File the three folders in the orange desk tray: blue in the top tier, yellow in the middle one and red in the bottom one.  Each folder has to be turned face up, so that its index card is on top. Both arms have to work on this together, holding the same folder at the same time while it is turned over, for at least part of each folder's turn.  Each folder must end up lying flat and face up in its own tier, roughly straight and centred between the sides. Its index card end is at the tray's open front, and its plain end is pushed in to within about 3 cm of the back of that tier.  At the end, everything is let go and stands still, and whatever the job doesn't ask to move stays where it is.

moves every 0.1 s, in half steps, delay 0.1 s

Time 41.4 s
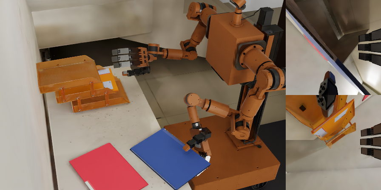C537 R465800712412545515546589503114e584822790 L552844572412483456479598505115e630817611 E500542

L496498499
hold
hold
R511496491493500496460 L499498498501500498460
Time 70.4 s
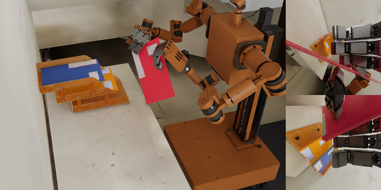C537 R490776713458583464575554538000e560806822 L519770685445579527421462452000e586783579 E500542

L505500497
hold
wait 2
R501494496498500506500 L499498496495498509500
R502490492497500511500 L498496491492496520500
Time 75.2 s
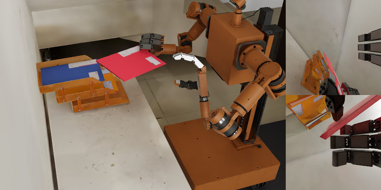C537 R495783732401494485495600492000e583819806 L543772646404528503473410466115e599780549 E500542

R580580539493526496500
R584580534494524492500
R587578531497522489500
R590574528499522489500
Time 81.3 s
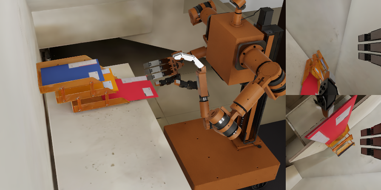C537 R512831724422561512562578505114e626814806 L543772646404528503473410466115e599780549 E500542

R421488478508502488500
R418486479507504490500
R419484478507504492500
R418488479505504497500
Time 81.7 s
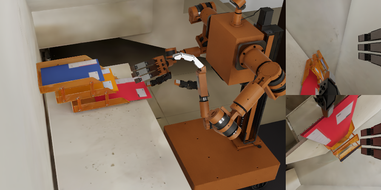C537 R498829720428567515569572507114e614818805 L543772646404528503473410466115e599780549 E500542

R417494479504502501500
R421496478502502507500
R423494479500504513500
R437496479499502516500
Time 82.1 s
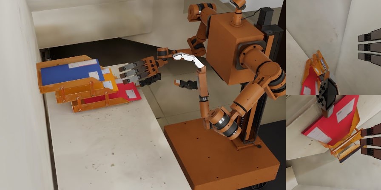C537 R480827716426565519567574508114e599822800 L543772646404528503473410466115e599780549 E500542

R449494482497502518500
R466494488495502515500
R477496493497500511500
R508494507498500506500
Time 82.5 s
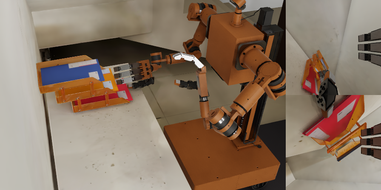C537 R471827712419555519557582506114e592823793 L543772646404528503473410466115e599780549 E500542

R535490523
R564488538
R581488548
R583488549
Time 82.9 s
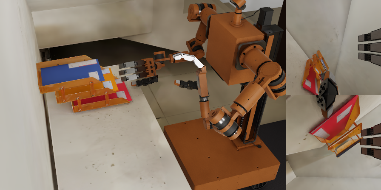C537 R480824717418554518555583505114e599822797 L543772646404528503473410466115e599780549 E500542

R580488547
R558492537
R539498524
R520498510
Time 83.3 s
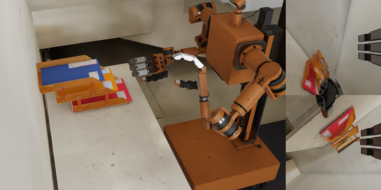C537 R494822726418554519556583505114e614818805 L543772646404528503473410466115e599780549 E500542

R504500501
hold
hold
hold
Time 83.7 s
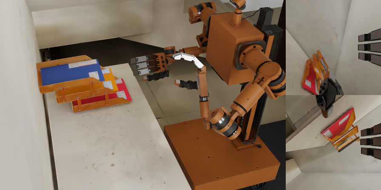C537 R496822727418554519556583505114e616818806 L543772646404528503473410466115e599780549 E500542

hold
hold
hold
hold
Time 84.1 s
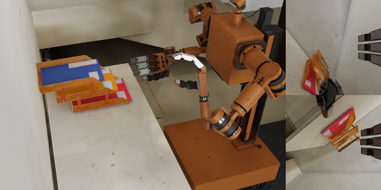C537 R496822727418554519556583505114e616818806 L543772646404528503473410466115e599780549 E500542

hold
hold
hold
hold
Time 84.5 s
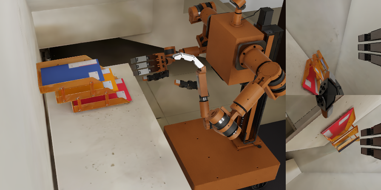C537 R496822727418554519556583505114e616818806 L543772646404528503473410466115e599780549 E500542

hold
hold
hold
hold
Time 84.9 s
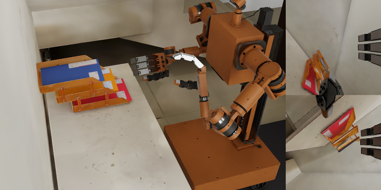C537 R496822727418554519556583505114e616818806 L543772646404528503473410466115e599780549 E500542

done
